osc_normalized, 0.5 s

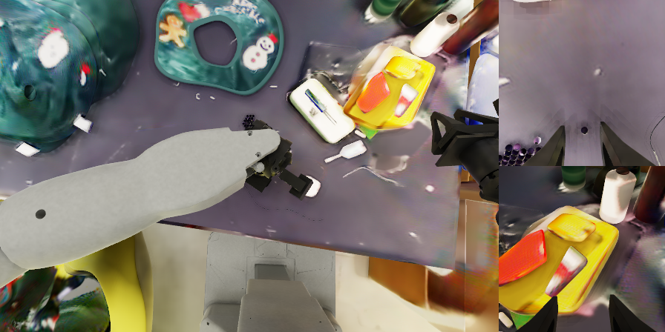R 468 -287 125, 82 7 -57, 8 -100 0, 39. L 383 51 17, 1 0 -100, -84 54 0, 28. Camera 313 63 583, 12 3 -99, 2 -100 -3

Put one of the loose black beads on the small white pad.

[0.000, 0.000, 0.000, 0.000, 0.000, 0.000, 0.10, 0.014, -0.010, -0.007, -0.004, -0.007, -0.004, 0.37]
